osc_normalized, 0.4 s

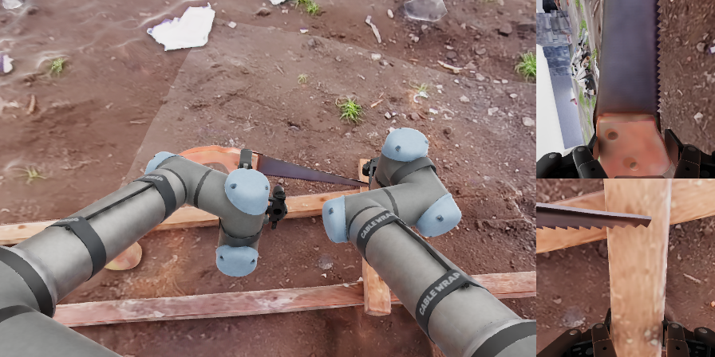R 407 -299 97, -15 -4 -99, -6 -100 5, 48. L 539 27 178, 92 4 -39, -39 11 -91, 73. Camera 70 -44 927, 50 1 -87, 4 -100 1

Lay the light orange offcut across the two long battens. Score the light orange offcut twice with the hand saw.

[0.000, 0.000, 0.000, 0.000, 0.000, 0.000, 0.82, 0.033, 0.069, -0.061, -0.037, 0.278, 0.066, 0.25]
